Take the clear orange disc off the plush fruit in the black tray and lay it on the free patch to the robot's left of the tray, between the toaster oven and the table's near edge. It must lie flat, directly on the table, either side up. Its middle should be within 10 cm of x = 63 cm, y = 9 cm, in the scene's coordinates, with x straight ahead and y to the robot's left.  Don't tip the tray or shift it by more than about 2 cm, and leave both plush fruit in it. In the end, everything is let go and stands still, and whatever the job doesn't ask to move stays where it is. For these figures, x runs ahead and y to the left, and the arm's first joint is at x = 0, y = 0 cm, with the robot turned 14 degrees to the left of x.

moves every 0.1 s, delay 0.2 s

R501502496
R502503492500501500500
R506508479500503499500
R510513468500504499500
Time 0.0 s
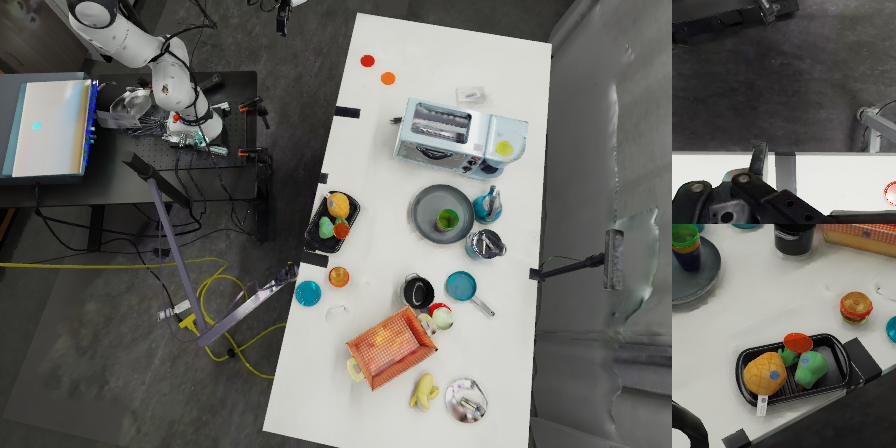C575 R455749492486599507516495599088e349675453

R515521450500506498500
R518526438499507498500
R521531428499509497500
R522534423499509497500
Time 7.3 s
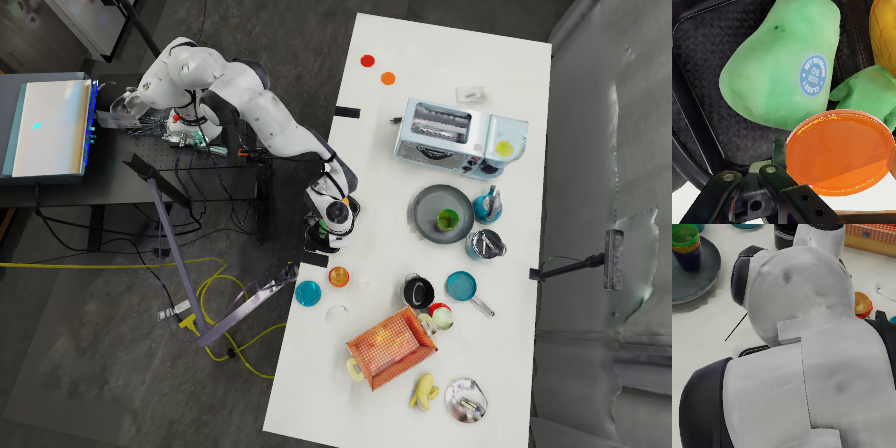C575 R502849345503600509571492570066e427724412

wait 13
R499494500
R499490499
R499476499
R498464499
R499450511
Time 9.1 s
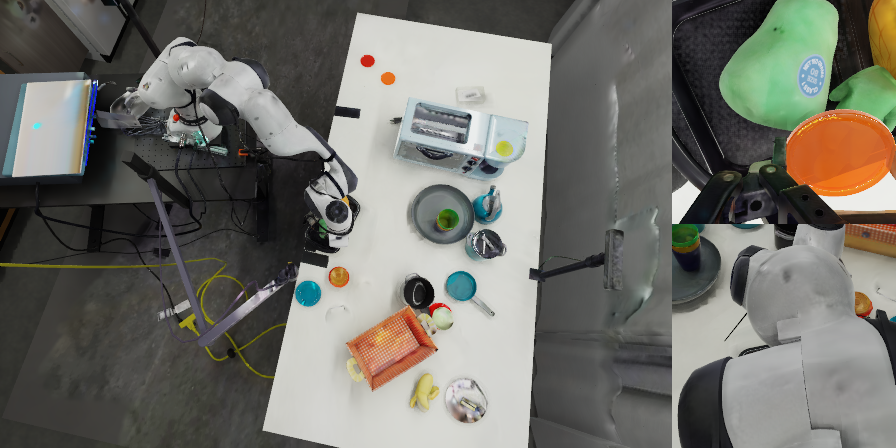C575 R502848345504600509571491570066e426722413

R499440523
R501446545499500502490
R503455562497501502490
R503470575495502502490
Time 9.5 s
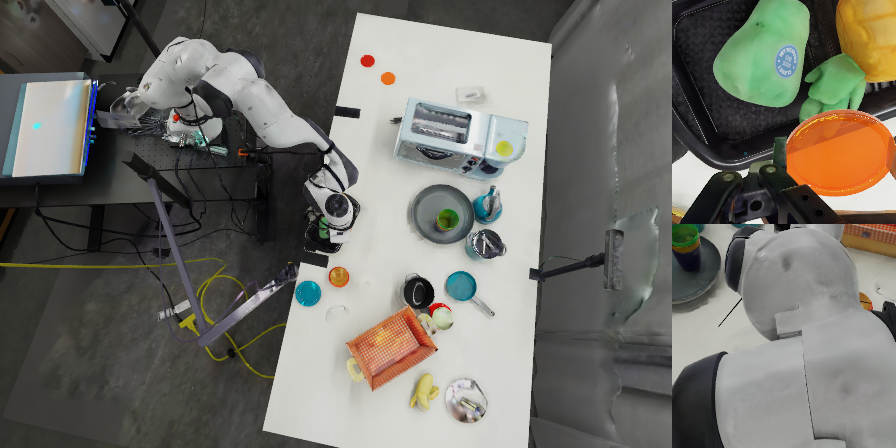C575 R506833349507599509570489571066e424714418

R504481579492503501490
R504489579491503500490
R504492576490503499490
R505493574490503498490
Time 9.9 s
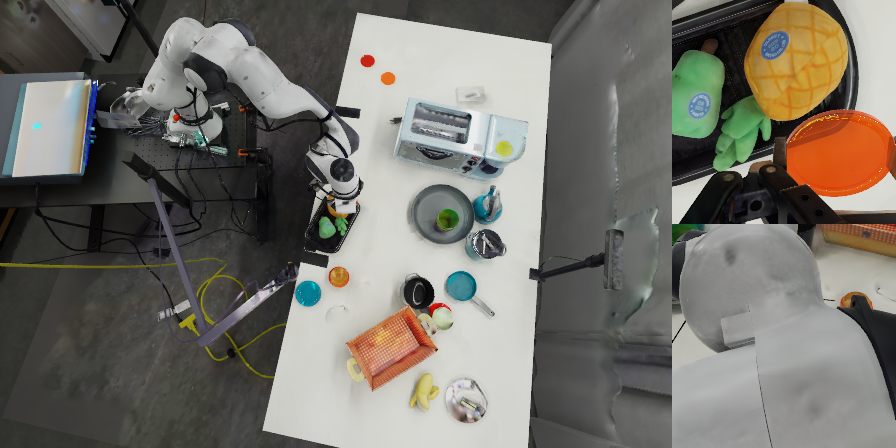C575 R510826374508600505569491572066e421702430

R507494571489503497490
R509495570490503497490
R511497570490503496490
R513500569490503496490
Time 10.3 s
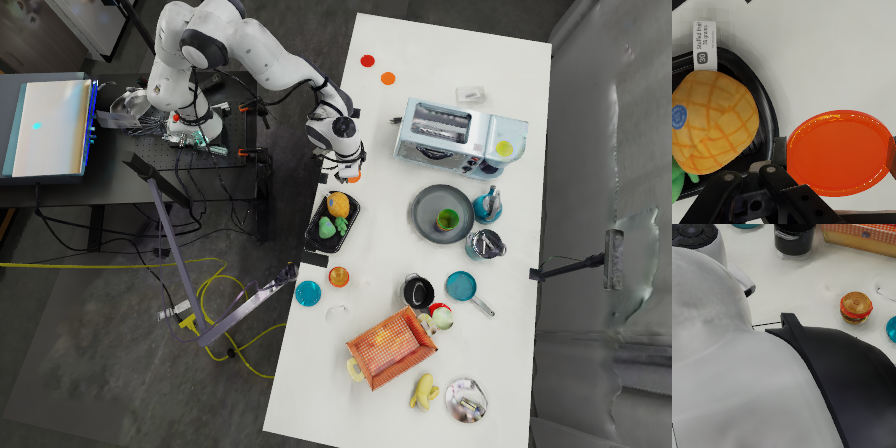C575 R513826400511599497569495572066e418696443

R514503568490503496490
R516510567491503496490
R518515566492503497490
R519530555493503497490
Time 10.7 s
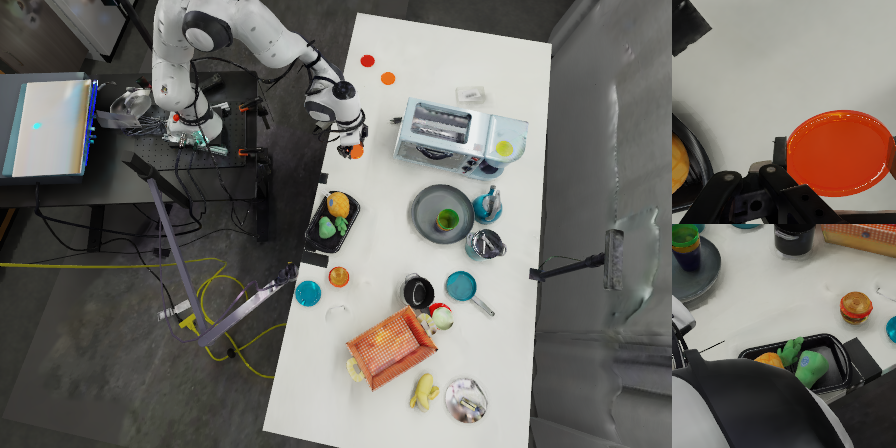C575 R516828424514598489569498573066e417695454

R520544545494503498490
R519555525495503498490
R518561510495503499490
R520556499496502499490
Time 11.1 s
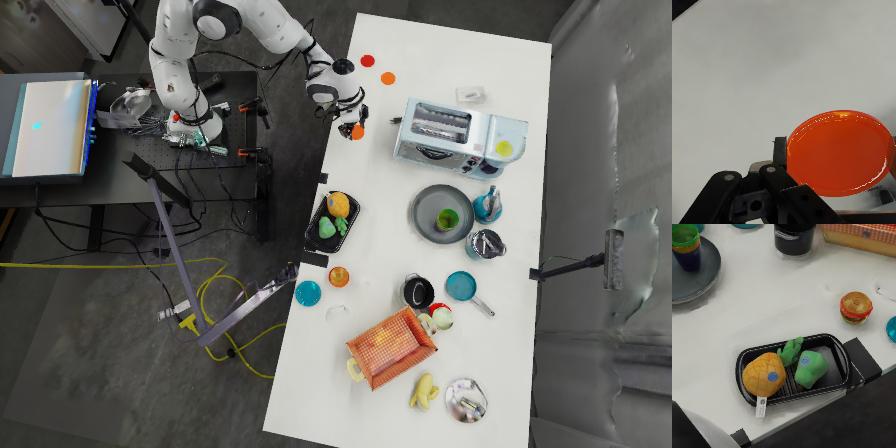C575 R517835442516598487569499572066e419697463

R521549495497502499490
R521537495498502498490
R521528496499503498490
R519520497500503498490
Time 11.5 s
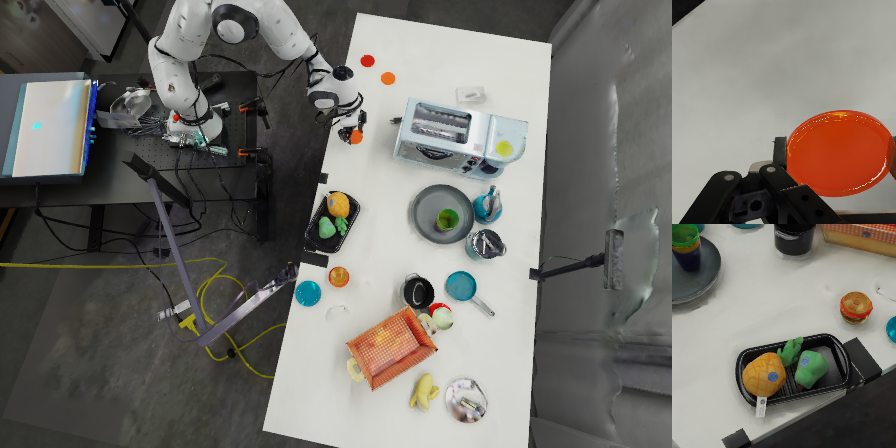C575 R517852444515597483569502573066e427707467

R518516499500503498490
R517514499
R516513499
R516511499
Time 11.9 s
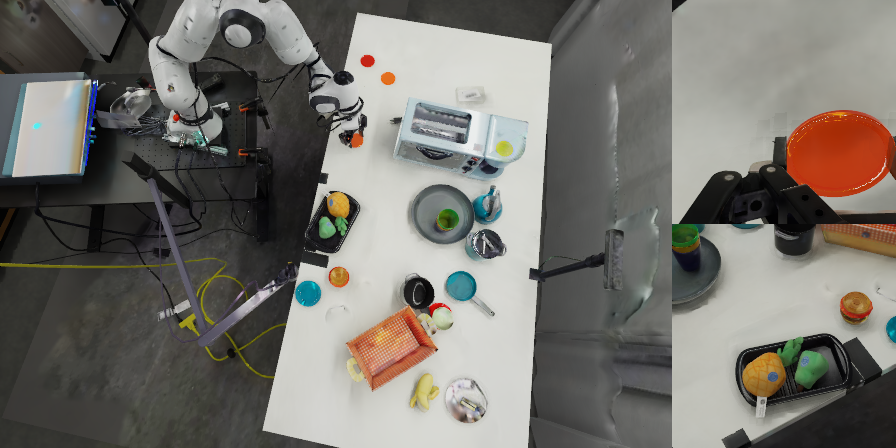C575 R517856444516597483569502572066e430711467

R516509499
R516507499
R515506499
R515506499
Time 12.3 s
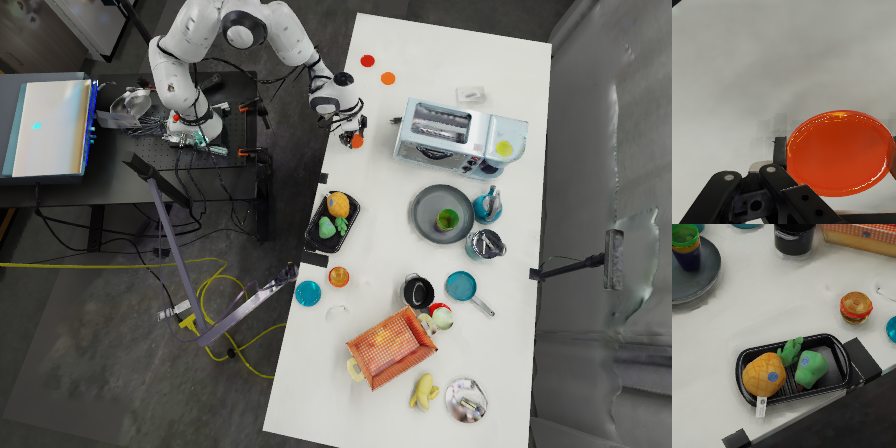C575 R518857444516597483569502572066e431712467

R513505499
R510504499
R506502500
R502501501
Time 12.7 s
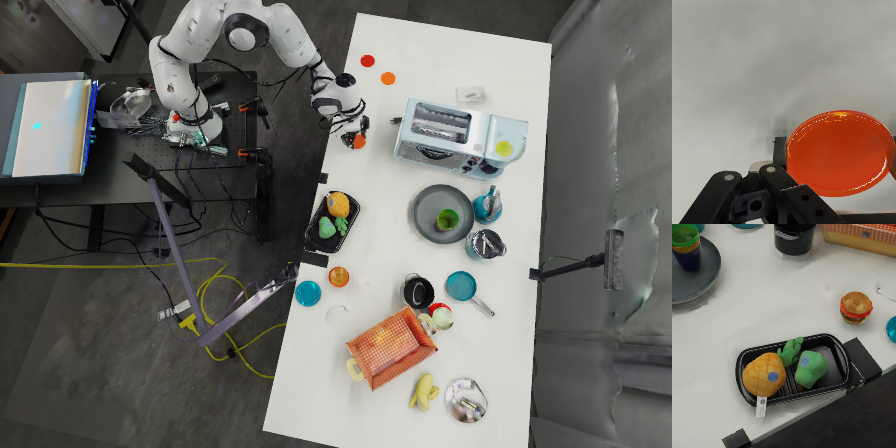C575 R521859443517597483571500571066e432714467

hold
R498498501
R497498500
R497498500
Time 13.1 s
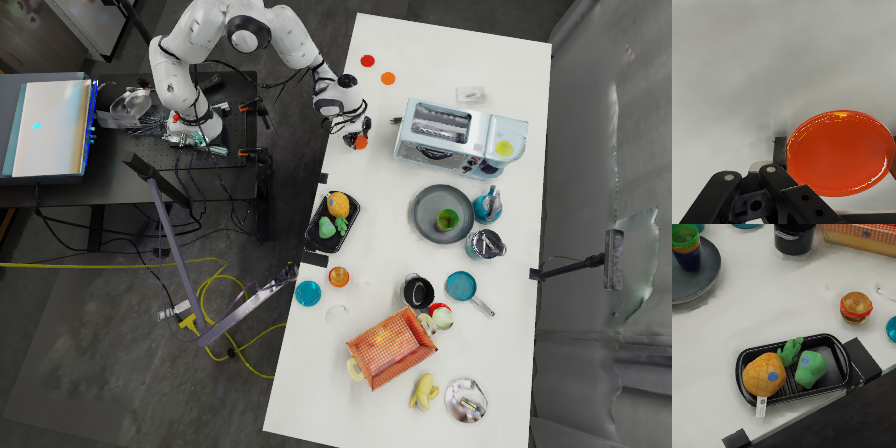C575 R522859444517597483571500571066e433715467

R497498500
R497498500
R497498500
R498498500
R498498500
R498498500
R498497500
R499498500
R499498500
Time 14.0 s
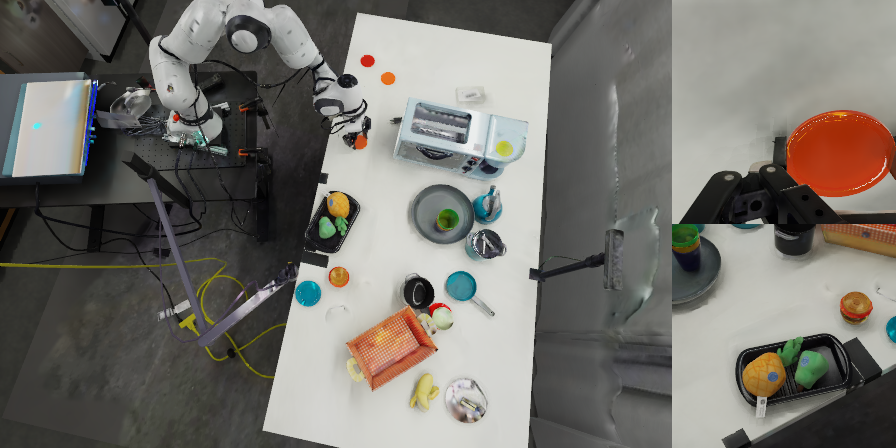C575 R522859444517597483571500570066e432715467

R498499500
R498499499
R498500499
hold
